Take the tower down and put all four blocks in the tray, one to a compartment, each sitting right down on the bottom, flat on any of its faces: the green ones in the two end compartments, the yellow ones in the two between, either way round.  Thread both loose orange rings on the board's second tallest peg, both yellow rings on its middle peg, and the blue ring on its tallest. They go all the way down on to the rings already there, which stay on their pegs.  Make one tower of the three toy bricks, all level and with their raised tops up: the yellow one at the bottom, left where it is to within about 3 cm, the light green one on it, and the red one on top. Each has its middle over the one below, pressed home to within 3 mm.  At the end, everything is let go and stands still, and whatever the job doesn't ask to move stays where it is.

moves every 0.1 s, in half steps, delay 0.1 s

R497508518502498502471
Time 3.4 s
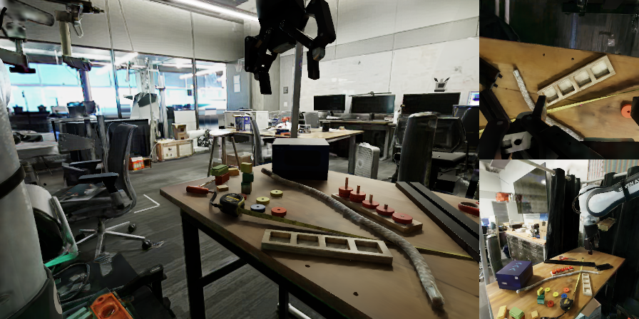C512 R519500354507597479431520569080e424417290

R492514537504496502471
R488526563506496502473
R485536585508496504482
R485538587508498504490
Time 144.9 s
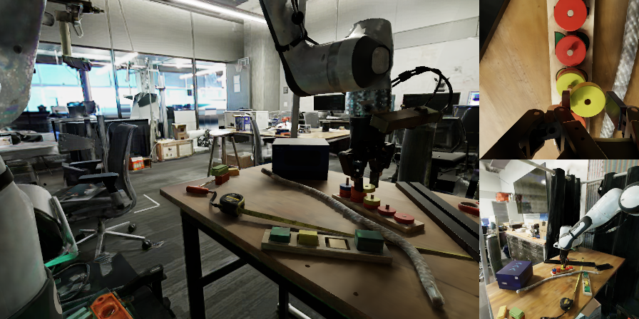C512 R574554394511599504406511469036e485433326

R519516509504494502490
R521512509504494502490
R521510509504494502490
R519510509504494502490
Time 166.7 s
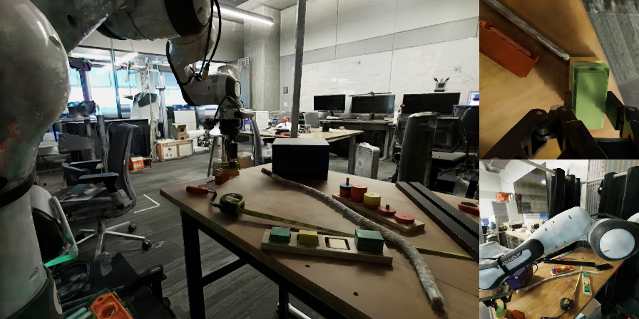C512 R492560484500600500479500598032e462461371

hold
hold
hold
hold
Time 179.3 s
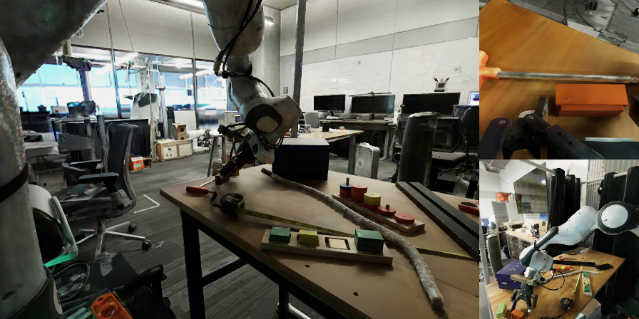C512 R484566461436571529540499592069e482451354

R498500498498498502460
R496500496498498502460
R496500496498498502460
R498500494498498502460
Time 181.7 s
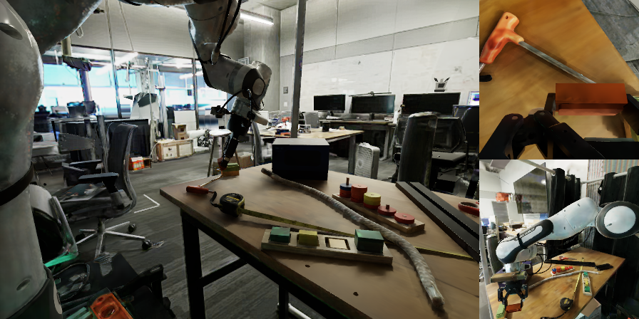C512 R485554464463593494486501599064e471451361

R511486523510452471490
R511486523512452473490
R511486523514452473490
R514484525516452473490
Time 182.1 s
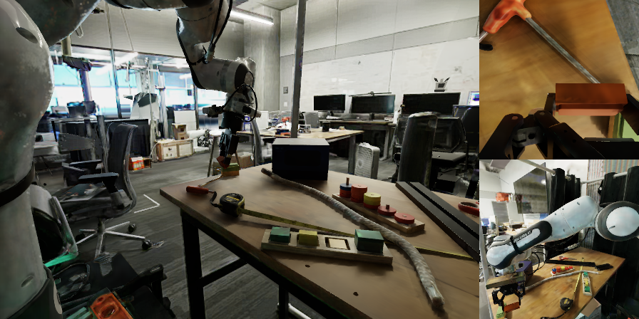C512 R486553467478597489465502594064e467451363

R512482525520452473490
R509478523520452473490
R507478518523452475490
R507476512523452475490
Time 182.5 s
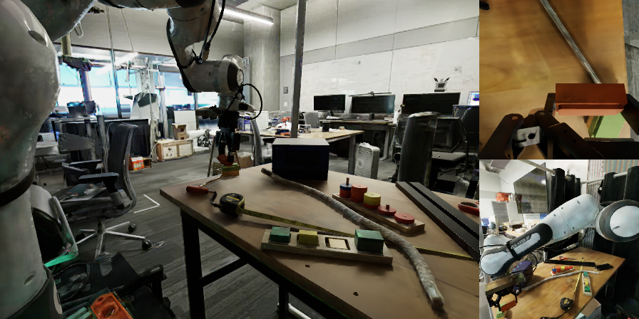C512 R487553472494600494445502584064e464450364

R504476508525450476490
R504476506527450476490
R502476504527450478490
R500478500527450478490
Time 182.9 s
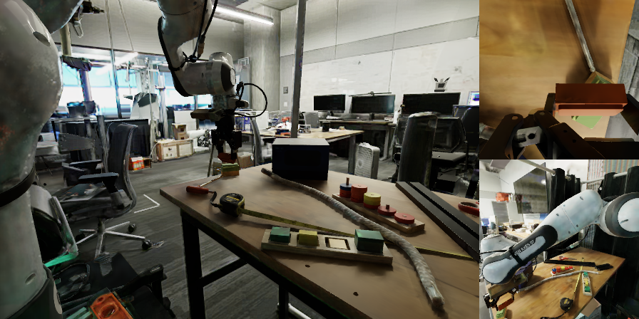C512 R489551476505600505428500570064e462446362

R498476500529450480490
R498476500529450482490
R498476498529450484490
R500476498531450484490
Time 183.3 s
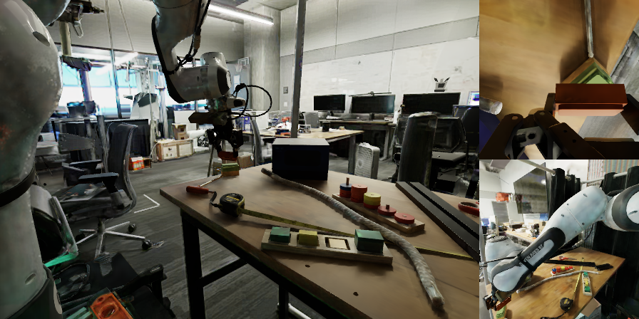C512 R490550479512597520415500552064e461442358

R498476498531450486490
R496476500533450488490
R494476500533450490490
R494474502533450490490
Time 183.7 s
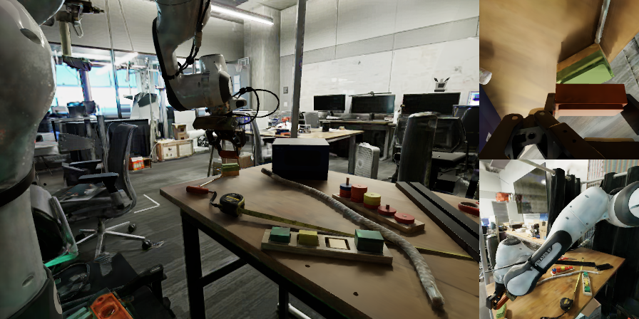C512 R491549482512592536405500532064e464441355

R492476502534450492490
R492478504536450494490
R490486507538450496490
R492494508538452498490
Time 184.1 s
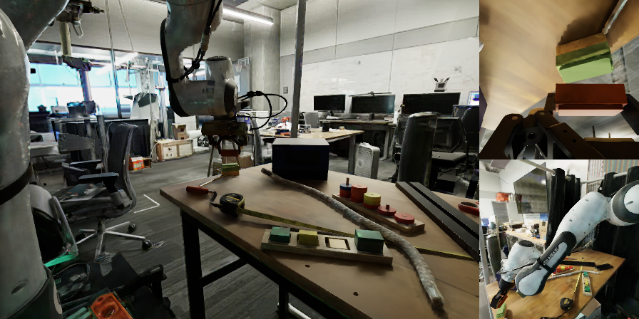C512 R491548484504586551400500509064e473442351

R492502508540452502490
R490504509540452504490
R490502509538458504490
R493498510536466504490
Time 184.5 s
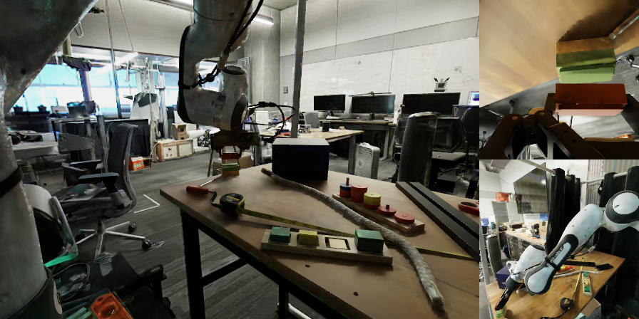C512 R491552483490579561401498487064e487449347

R489496513528478502490
R485492515522486501490
R483488517518492499490
R483486515514494497490
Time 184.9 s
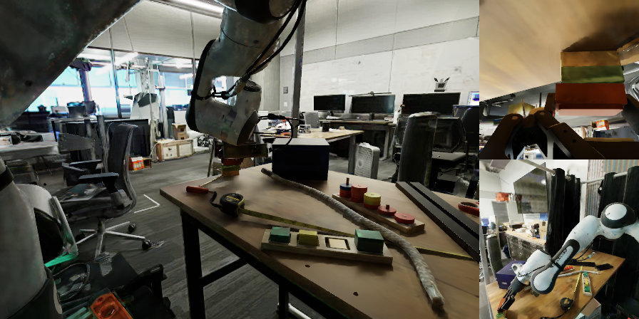C512 R492555483484574566402497479064e497457343

R487492511512494497490
R487498509510494497490
R487498509510496497490
R488498507508496498490
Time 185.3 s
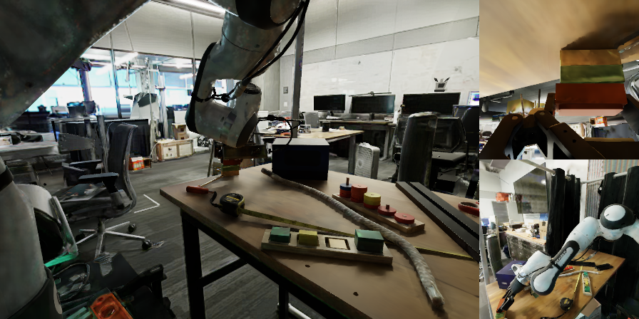C512 R492555484484573567402498479064e498458344

R488498507508496498490
R488498505508496498490
R488498505508496498490
R488498505508496498490
R488498505508496498490
R488498505506496498490
R488496505506496496490
R486496507506492496490
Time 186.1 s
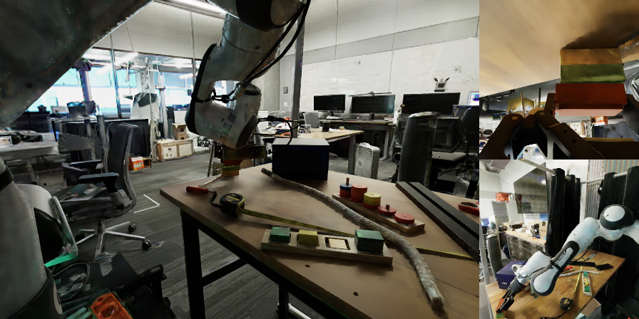C512 R492556484484572567402497479064e498458344

R485496509506490496490
R485496509506492498490
R487494509506494500490
R488494507504494500490
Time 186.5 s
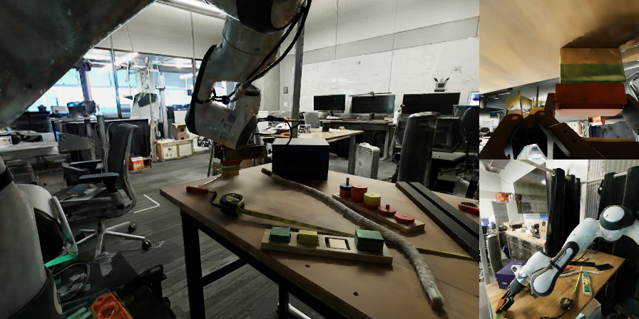C512 R491556485483572568403499477064e498459344

R490494505504496500490
R490494503
R492494500
R492494500
R492494500
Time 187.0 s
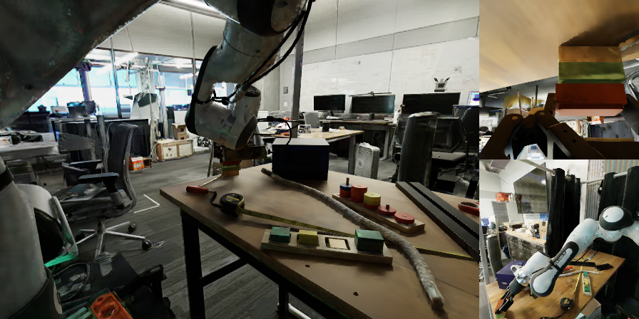C512 R490556485483571568403499476064e498459344

R494494500
R496494500
R496494500
R498494498
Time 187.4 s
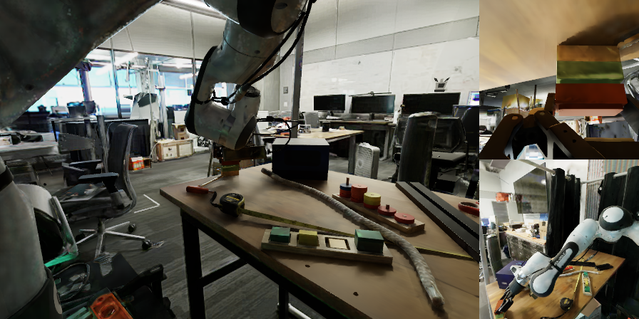C512 R490556485482571568403499475064e499460344

R500494498
R502496498
R502496498
R502496498
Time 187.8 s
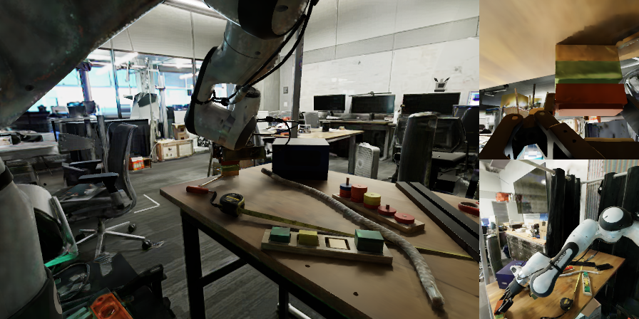C512 R489556485482571568403499475064e499460344

R502496498
R502496498
R502496498
R500496498
R500496500
R500494500
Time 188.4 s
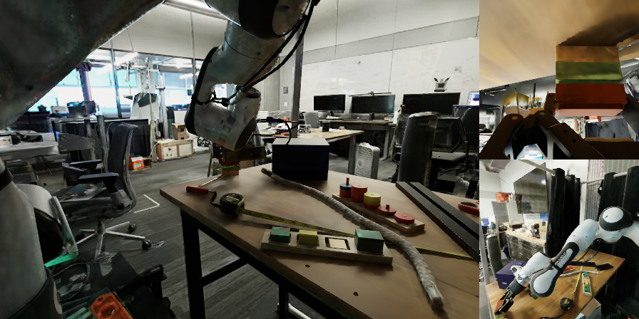C512 R490556485482571568403499475064e499460344

R500494500
R500496500
hold
hold
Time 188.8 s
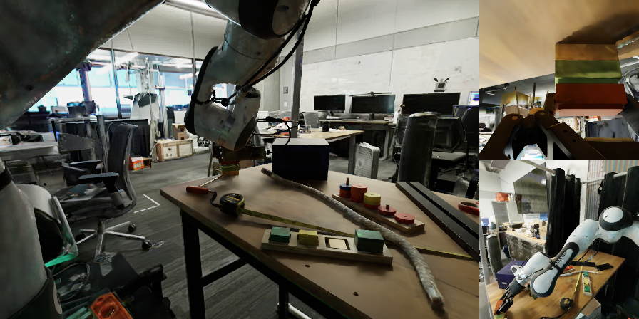C512 R489555485482570569403499475064e499460344

hold
R500504500500496498490
R500508500
R500508500
R500508500
R498508500
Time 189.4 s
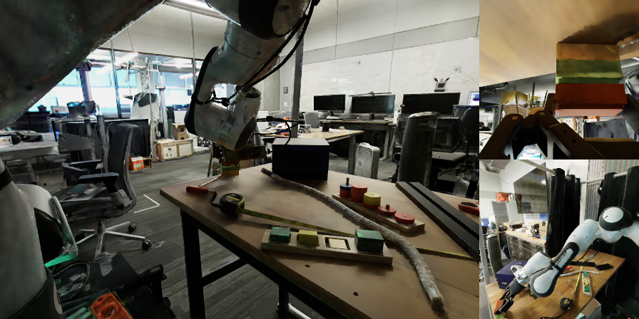C512 R490555485482570569403501474064e499460344

R498508500
R498508502
R498508502
R500506502
R500506502
R500506502
R500506502
R500506502
R500506502
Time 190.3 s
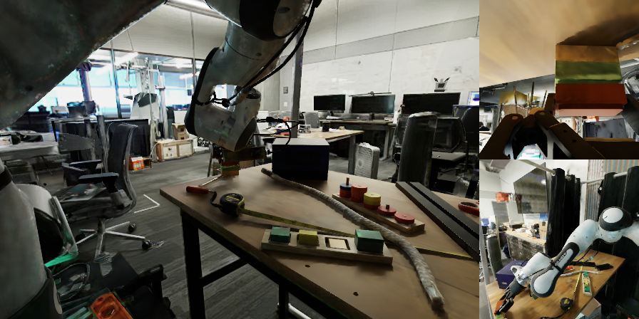C512 R490556485481570569404500474064e500461344

R500506502
R500506502
R498506500
R498506500
R498506500
R498506500
R500510500
R500516498
R500526496
R500534494
R498538492
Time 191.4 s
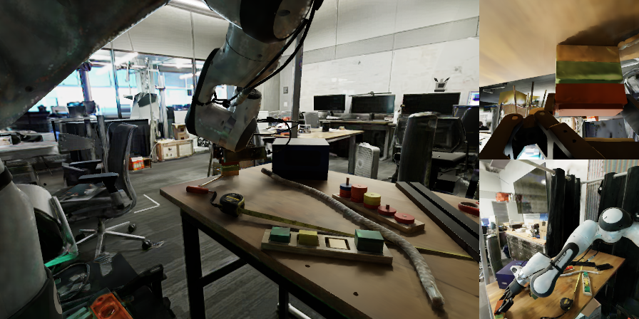C512 R490556486481570569404500473064e500461344

R498544492
R497550490
R497556488
R497560486
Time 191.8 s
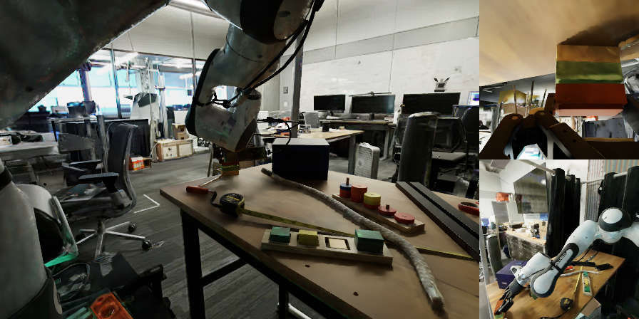C512 R490556486481570569404501473064e500462344

R497560486
R497554486
R497554484
R497554484
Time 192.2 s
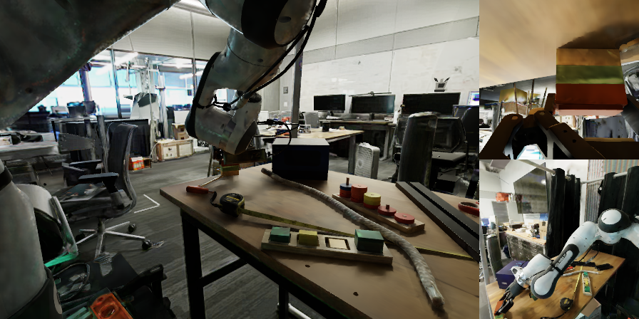C512 R490557486481569570404500473064e500463344

R497554484
R497554484494498500490
R497554484494498500490
R497554484494498500490
R497554484494498500490
R500530492494498500490
R500504498494498500490
R500504498494498500516
R500506498494498500516
R500506498496500500516
R502500500500502500510
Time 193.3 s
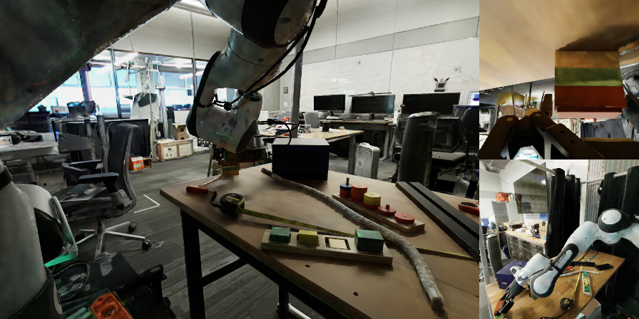C512 R489558485479571567404499472077e501463344

R504492502
R508488504
R508486504
R506488502
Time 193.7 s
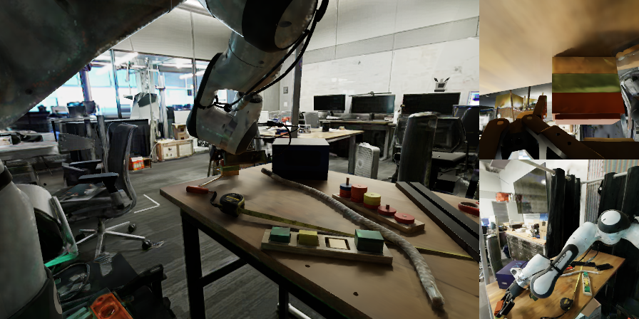C512 R489559486479571568404499472080e501463344

R502490500
R500492500
R498494498
R498496496
